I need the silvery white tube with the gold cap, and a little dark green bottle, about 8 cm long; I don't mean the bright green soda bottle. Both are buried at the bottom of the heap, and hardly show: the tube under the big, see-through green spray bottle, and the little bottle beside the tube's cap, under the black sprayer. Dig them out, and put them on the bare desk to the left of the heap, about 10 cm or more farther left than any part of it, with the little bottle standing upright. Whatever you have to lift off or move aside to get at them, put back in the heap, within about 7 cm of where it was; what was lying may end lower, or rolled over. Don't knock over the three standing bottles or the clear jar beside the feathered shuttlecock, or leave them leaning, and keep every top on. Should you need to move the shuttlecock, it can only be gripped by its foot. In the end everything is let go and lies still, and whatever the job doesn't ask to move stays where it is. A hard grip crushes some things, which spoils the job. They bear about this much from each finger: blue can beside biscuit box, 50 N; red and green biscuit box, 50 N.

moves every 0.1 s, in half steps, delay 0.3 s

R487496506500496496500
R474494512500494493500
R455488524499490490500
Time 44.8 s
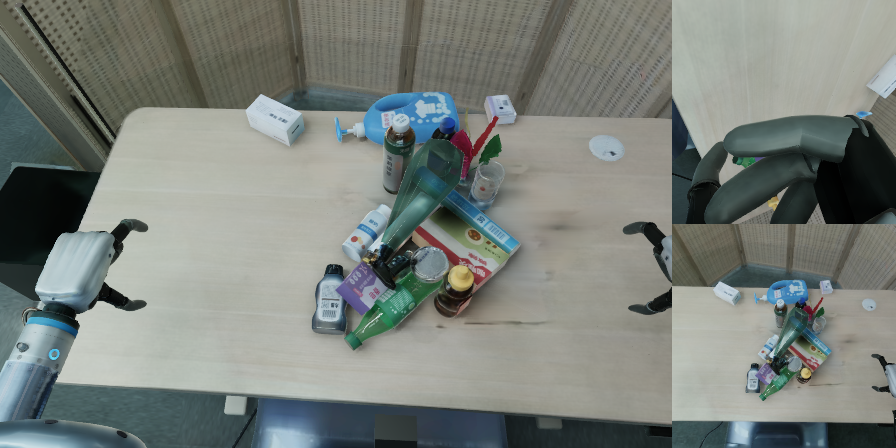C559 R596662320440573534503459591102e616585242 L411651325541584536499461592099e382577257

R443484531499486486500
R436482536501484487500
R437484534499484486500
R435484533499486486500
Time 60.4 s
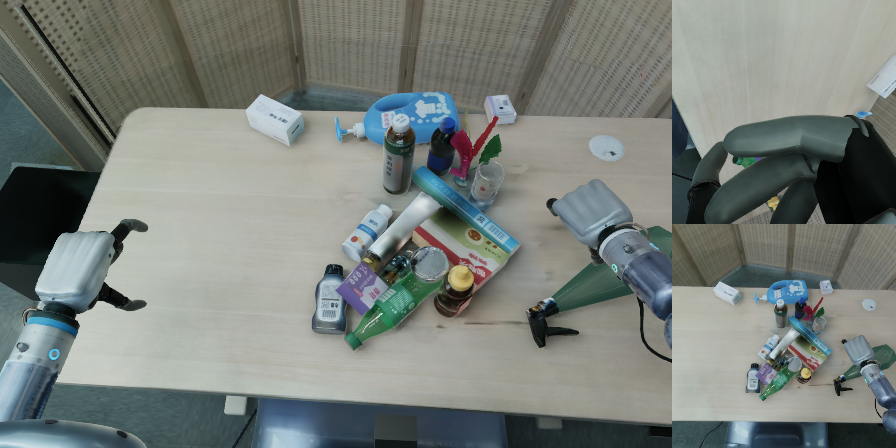C559 R583672343493600496461501592093e605576273 L411651325541584536499461592099e382577257

R435488533501498514500
R437492534501500514494
R435492533498500515495
R435492533498500515493
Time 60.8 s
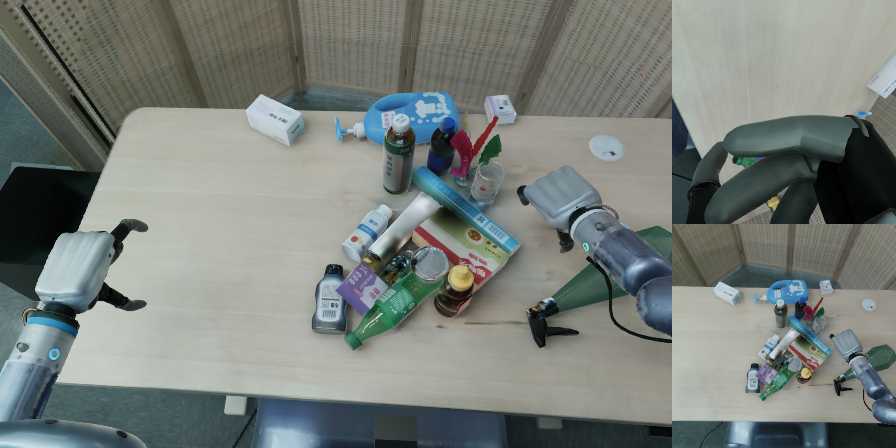C559 R571671347483598493460500592091e601575278 L411651325541584536499461592099e382577257

R435490533499500513495
R433492532499500513494
R433492532501500514495
R435492533499500516493
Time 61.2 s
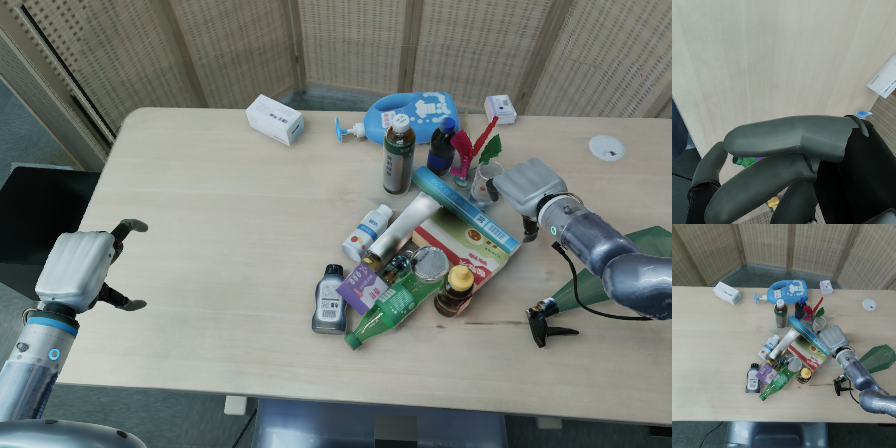C559 R557672352473596489460500592081e596577284 L411651325541584536499461592099e382577257

R435492533498500515495
R438494532499500513494
R436496531499500513495
R440504529500500512493
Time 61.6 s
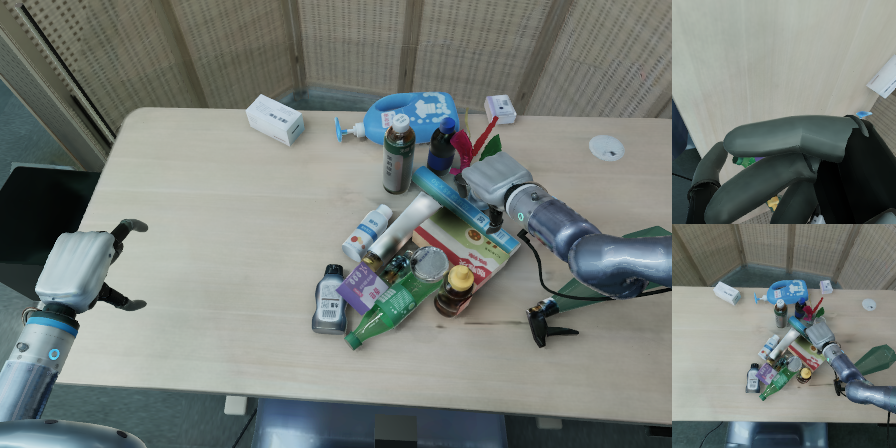C559 R544673357463592485460499591071e591579288 L411651325541584536499461592099e382577257

R443508528500500512500
R449518522501500510500
R454522526502500508500
R457530520
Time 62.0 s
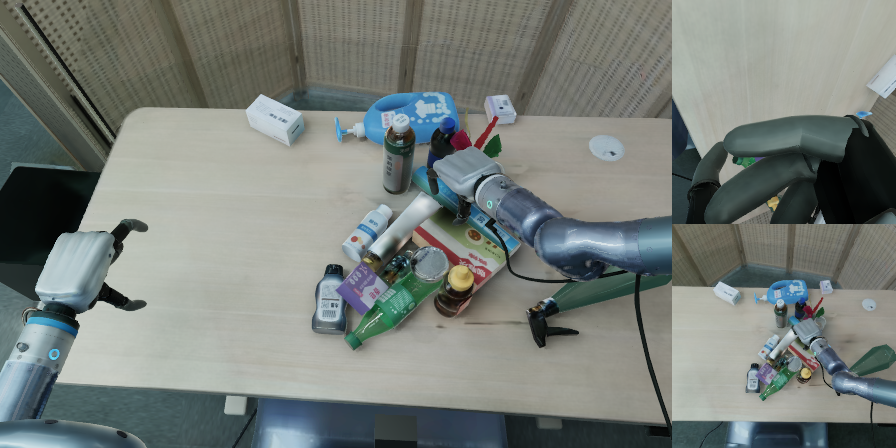C559 R532675361456588482459498591060e585584292 L411651325541584536499461592099e382577257

R461532521
R476518516503500502500
R484514514
R490518517
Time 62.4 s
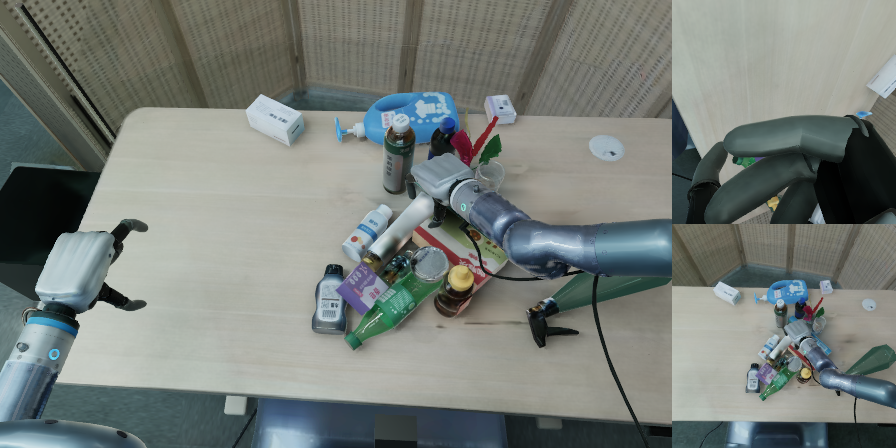C559 R523683363453586481459498591060e579592294 L411651325541584536499461592099e382577257

R485522512
R488514512
R494504513
R494502513
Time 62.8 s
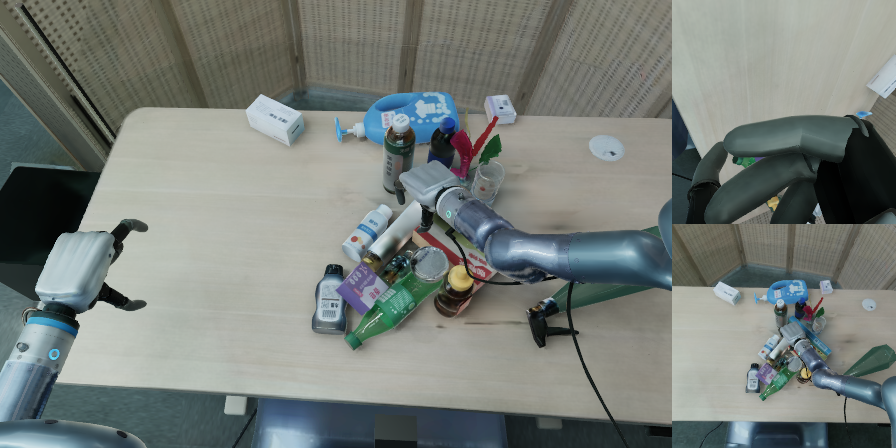C559 R520689364452586480458497591060e575597294 L411651325541584536499461592099e382577257

R496502514
R494502513
R495502511
R494502513
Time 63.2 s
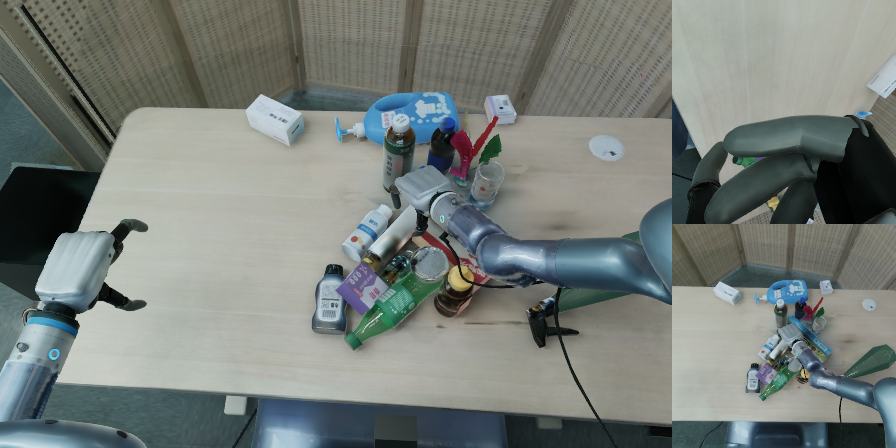C559 R518692364452586481458497591060e573601294 L411651325541584536499461592099e382577257

R494502513
R498496511
R500490512
R502488513
